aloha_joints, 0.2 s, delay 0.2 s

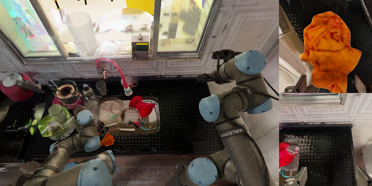R joints -73 -54 -112 -77 84 15, 375 -364 524, 47 1 -88, 0 -100 -1, 88. L joints -71 -71 -159 -38 91 137, 252 255 119, 0 0 -100, -89 46 0, 88. Camera -115 -31 1179, 55 1 -84, -2 -100 -2
[-1.231, -1.244, -2.771, -0.667, 1.581, 2.391, 1.00, -1.278, -0.950, -1.954, -1.351, 1.465, 0.262, 1.00]

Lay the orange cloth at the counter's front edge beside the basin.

[-1.229, -1.265, -2.780, -0.637, 1.580, 2.393, 0.95, -1.278, -0.950, -1.954, -1.351, 1.465, 0.262, 1.00]
